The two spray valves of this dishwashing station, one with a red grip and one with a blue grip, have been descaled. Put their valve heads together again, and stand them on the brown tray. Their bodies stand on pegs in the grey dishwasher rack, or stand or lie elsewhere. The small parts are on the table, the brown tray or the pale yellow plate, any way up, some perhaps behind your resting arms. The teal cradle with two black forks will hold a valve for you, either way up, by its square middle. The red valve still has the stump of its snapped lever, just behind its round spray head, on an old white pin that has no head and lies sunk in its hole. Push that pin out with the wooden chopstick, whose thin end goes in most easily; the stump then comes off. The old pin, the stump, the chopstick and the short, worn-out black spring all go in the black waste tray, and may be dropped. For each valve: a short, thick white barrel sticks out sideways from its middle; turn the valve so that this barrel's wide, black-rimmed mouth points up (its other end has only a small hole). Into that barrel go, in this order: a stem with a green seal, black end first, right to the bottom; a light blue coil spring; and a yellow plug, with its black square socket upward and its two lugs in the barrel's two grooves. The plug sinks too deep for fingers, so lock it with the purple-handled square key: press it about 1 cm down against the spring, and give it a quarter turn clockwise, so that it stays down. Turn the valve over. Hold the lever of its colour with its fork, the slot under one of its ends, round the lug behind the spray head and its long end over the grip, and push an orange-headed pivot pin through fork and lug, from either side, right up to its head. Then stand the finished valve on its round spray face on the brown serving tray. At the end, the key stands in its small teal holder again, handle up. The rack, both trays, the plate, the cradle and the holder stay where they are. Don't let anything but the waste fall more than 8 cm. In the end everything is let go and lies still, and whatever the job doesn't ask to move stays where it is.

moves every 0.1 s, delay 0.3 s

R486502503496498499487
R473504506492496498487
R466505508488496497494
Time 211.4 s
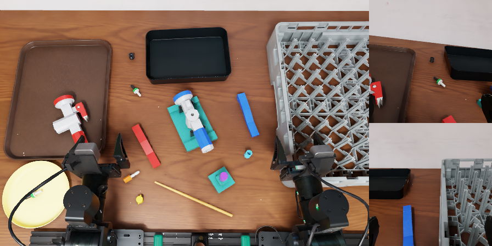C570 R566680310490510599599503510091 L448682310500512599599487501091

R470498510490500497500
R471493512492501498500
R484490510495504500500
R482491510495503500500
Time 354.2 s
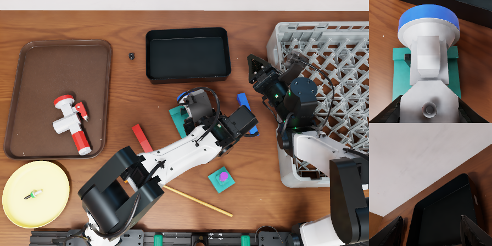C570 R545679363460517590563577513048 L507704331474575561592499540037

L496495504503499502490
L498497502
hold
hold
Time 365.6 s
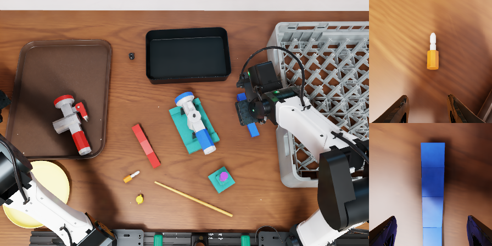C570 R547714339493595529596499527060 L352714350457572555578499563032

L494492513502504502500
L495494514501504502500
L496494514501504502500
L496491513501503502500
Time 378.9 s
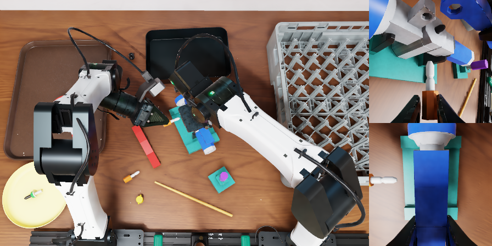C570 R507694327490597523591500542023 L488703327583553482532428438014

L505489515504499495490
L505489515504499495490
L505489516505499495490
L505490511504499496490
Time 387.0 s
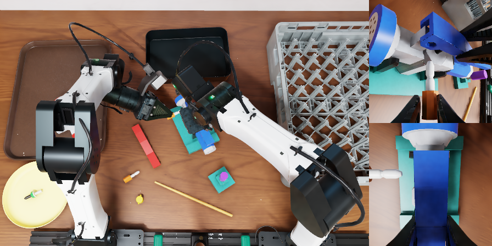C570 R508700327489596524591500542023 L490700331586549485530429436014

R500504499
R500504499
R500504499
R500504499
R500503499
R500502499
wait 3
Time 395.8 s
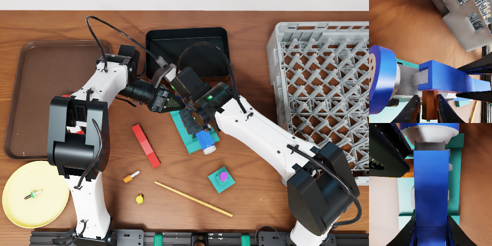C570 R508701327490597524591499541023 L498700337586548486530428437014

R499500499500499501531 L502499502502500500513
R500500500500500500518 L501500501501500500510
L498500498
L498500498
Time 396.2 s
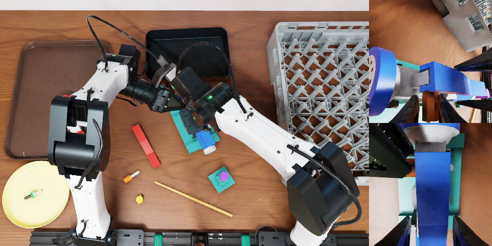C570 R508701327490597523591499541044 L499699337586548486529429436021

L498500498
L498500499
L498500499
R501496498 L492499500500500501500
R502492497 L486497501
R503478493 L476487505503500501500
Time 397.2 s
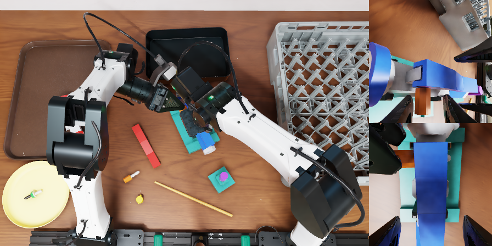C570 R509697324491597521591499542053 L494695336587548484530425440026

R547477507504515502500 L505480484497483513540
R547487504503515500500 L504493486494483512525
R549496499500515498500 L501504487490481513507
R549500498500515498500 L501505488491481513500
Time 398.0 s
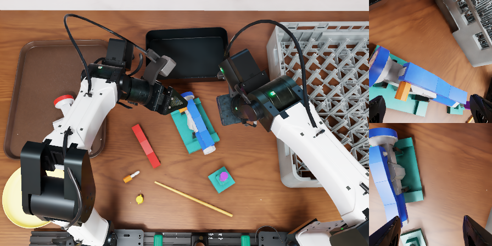C570 R532677326490594534598503521053 L497685334577563510557439445071

R549499498500515498500 L497506493497480513500
R548499497500514499500 L496506494498480513500
R547499498499514499500 L496506495499480513500
R546500497499513499500 L495506496499479513500
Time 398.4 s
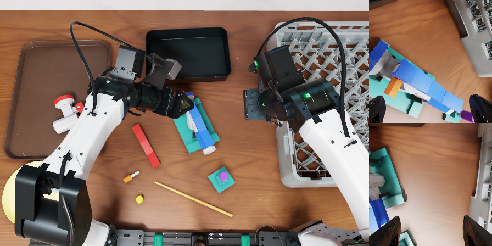C570 R545672328494592539600504507053 L499684332570569518568443454071

R545500496498512499500 L494506497500479513500
R544499496498511500500 L493506497500479513500
R529503496498507500500 L494504498501476514500
R513504497498503500500 L495501498502474515500
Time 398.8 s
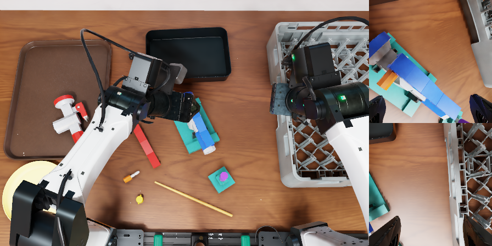C570 R562668329501590544599505489053 L502684330558577527581451467071

R503506497497500500500 L496501499503472517500
R503507497497500500500 L495499502504470517500
R503508498496500500500 L497494508507468516500
R503508498496500500500 L498494512508467516500
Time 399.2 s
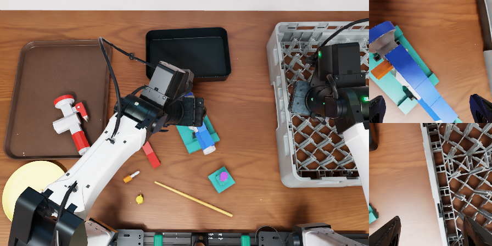C570 R568667328504589545598505483053 L506686326542584534591462483071

R502507498497500500500 L498495512508466516500
R501506499 L498491512510466514500
R501506499 L500492511512466513500
R501506499 L501495509512467513500
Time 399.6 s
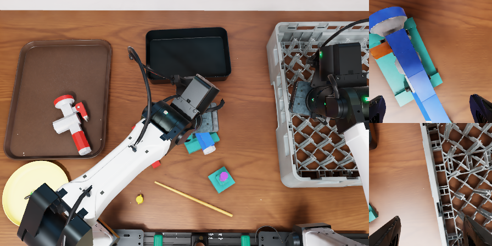C570 R569667328503590544598505483053 L509686323518589541597478505071

R501506499 L497506509510472512500
R500505499 L493512510509478510500
R500504500 L490513510507484508500
R500502500 L491507508506489507500
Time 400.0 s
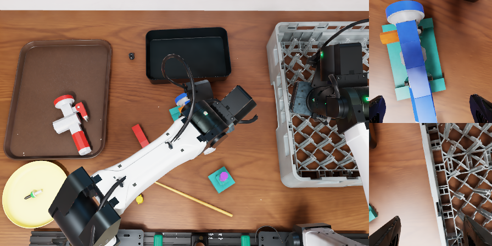C570 R569667328503590543598504483053 L513688322494589545595491529071

L492504509506493505500
L492502509505496504500
L490503509504497505500
L489505509504498505500
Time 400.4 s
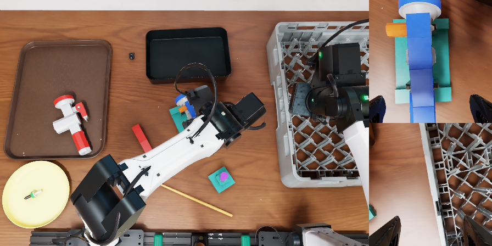C570 R569668328503591542598504483053 L512694323484589544592496540071

L490507508503498505500
L488509508503499505500
L486511508502499506500
L484511507502498507500
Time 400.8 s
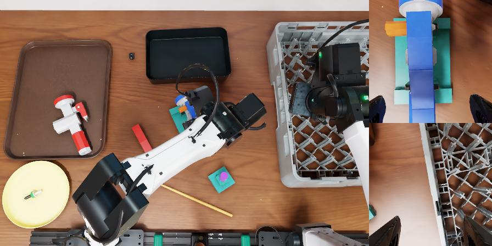C570 R569668328503591542598504483053 L512695323485588544591496540071

L484510505501499507500
L485508504501499507500
L486506504502499506500
L486506504502499506500
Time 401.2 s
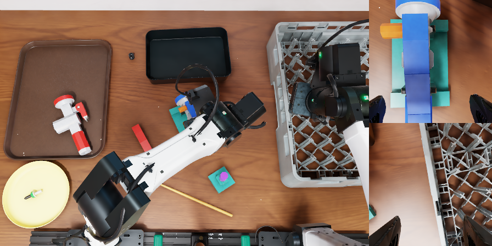C570 R569668328503591542598504483053 L512696324485588544591495541071

L486506504502499506500
L488504504502499506500
L492501504502500504500
L495501503501500503500
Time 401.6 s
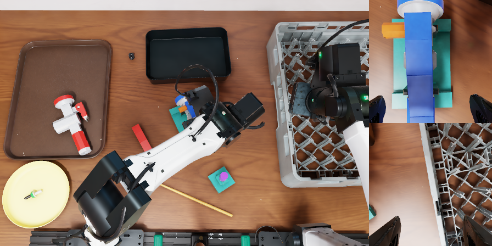C570 R569668328503591542598504483053 L511697324483588544591497541071

L498500502
L499500501
hold
hold
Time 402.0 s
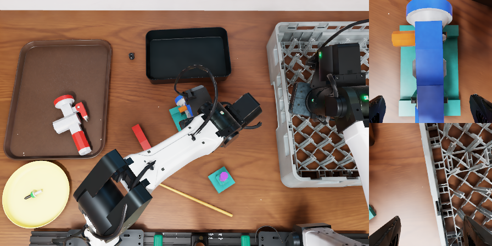C570 R569668328503591542598504483053 L509698325479587545591500542071

hold
L500505503
L499512506500500499500
L497517509
L494521508
L494521507
L496518505
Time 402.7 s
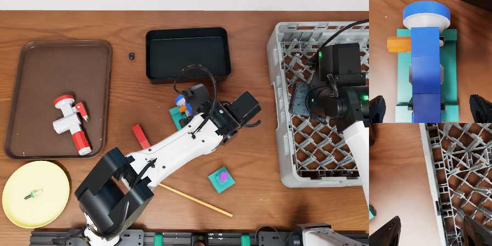C570 R569668328503591542598504483053 L509699327480586546591498542071

L497515503
L499510501
L499509501
L499510501
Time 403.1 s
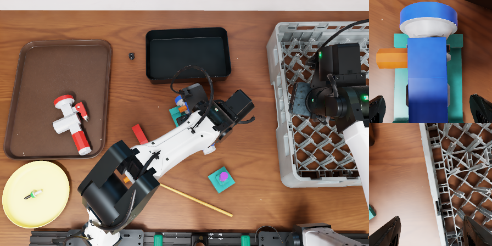C570 R569668328503591542598504483053 L507705331479586546591499542071

L499511501499501499500
L498512501
L499511501
L499509500
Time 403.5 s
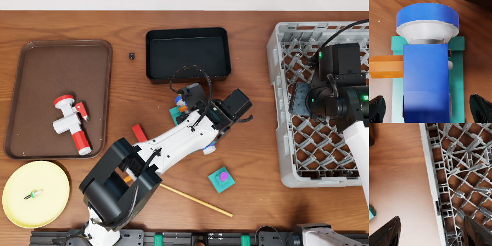C570 R569668328503591542598504483053 L506707332479586547591499542071

L500507498
L501505497
L502504497
L502504497
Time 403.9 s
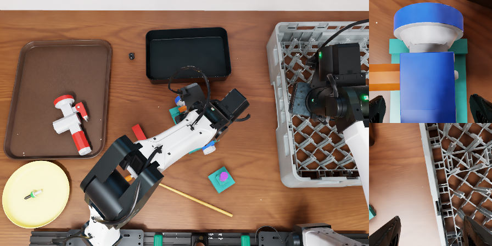C570 R569668328503591542598504483053 L505709333479586547591499542071

L502504497
L502503497
L502502498
L501502499
L501501499
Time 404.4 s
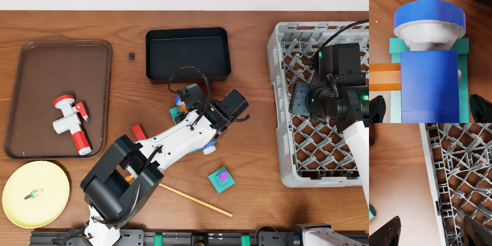C570 R569668328503591542598504483053 L505710333480586546591499542071

hold
hold
hold
L500500500500500501460
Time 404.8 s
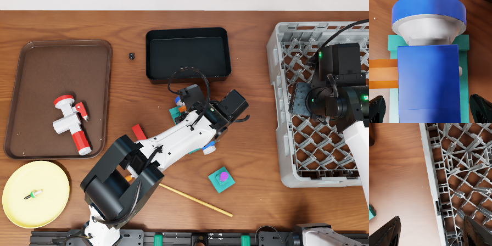C570 R569668328503591542598504483053 L506710332480587546591499541071

L500500500500500501460
L500499500500500500460
L500499500501500500464
L500499500500500500464
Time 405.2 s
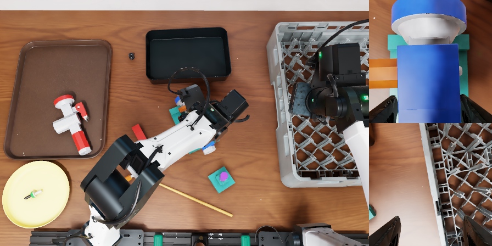C570 R569668328503591542598504483053 L506710332480587546591499541044

L500499500500500500464
L503492504501501500490
L506486507502501499490
L507476509504501497490
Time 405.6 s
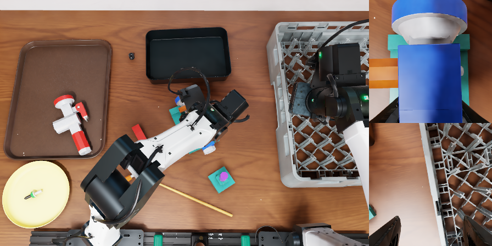C570 R569668328503591542598504483053 L506710332480587545591499541037

L509466512505500496490
L509460512506500496490
L508456513507500496490
L508454511508499495490
L510450508508499494490
L509457508508499494490
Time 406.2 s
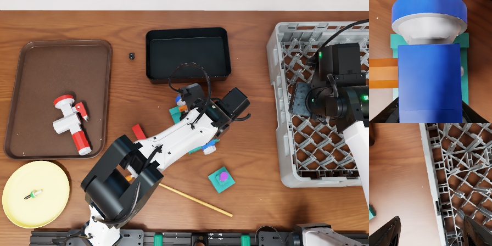C570 R569668328503591542598504483053 L506708332479588543591502541037

L509464509508499493490
L507471509508499494490
L506474508507500495490
L504477507506500497490
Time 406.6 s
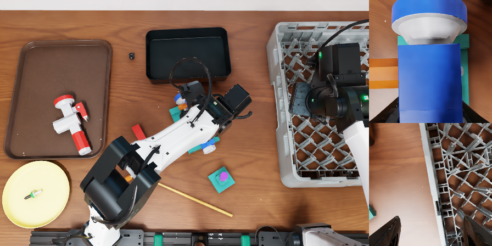C570 R569668328503591542598504483053 L505705331478588542591504540037

L503480506505500497490
L503480506506500497490
L504480506506500497490
L504480505506500497490
L503480506505500497490
L503480506505500497490
L504480506506500497490
L504480506506500497490
L503482506505500498490
L502486505504500499490
L502491505503500499490
L501494504
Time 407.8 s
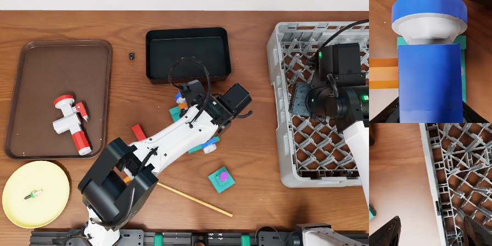C570 R569668328503591542598504483053 L506702331480588543591501540037

L501496503
L502496502
L501498501
hold
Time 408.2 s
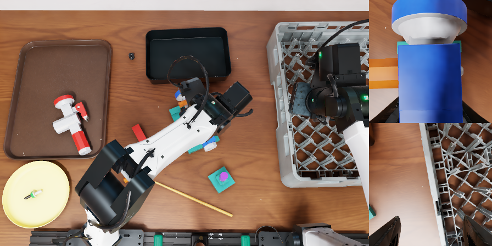C570 R569668328503591542598504483053 L506701332480587545591500540037

hold
hold
hold
R487499503499495500491 L497487501500500501490
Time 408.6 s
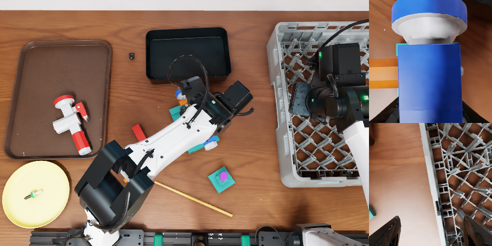C570 R569668328503591542598504483053 L506700333480587546591500540037

R475499506499490500491 L494473502500500502490
R463496506502485500495 L484467506500505506490
R457489505507482501500 L474468510500509509490
R461486504509484501500 L469478510499509512490
R461491499509483501500 L465486510497511515490
R460497494508483501500 L466490510496512516490
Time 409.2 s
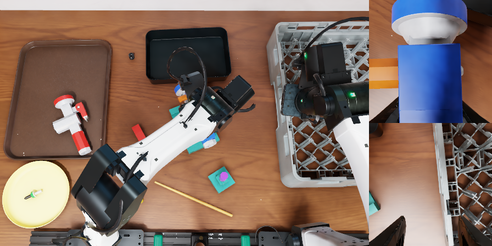C570 R562670328500591540600504492044 L505692333479586546593502538037

R462500492506483501500 L468492509496512515490
R463503489505483501500 L466492508495512516490
R462505488506482501500 L464494507494512517490
R463505486506483501500 L465497506493512517490
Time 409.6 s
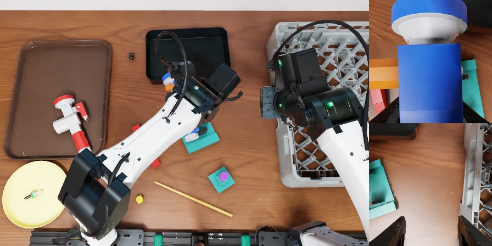C570 R548670329491588546599505511044 L495686336474584547595514528037

R464505483506483501500 L464498506493512517490
R465507481506483501500 L463500504492512517490
R467508481506483502500 L464502503491511517490
R468509478505483502500 L463505503490511518490
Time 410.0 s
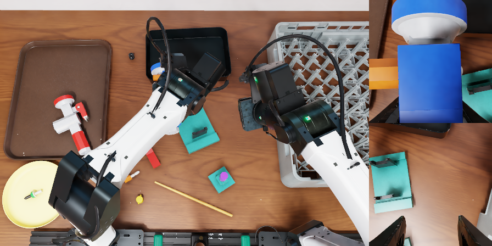C570 R536674325482586548596505528044 L485682340468581548595527517037

R468511476505483502500 L463508502489511518490
R468511475505483502500 L463508501489511518490
R470512473505483502500 L463508501488510518490
R472513471505483502500 L464508502488510517490
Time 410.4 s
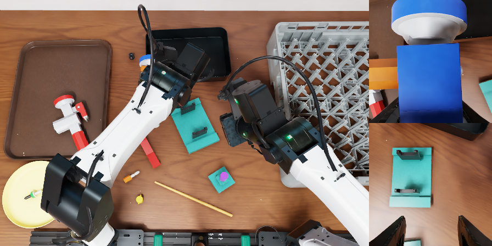C570 R525679319472583547589505545044 L476679343462579548591540505037

R473514470506482503500 L464509503488510517490
R478517469505483502500 L466509503488510516490
R483521468504484501500 L467510502488509516490
R485522468504484500500 L468511501487509515490
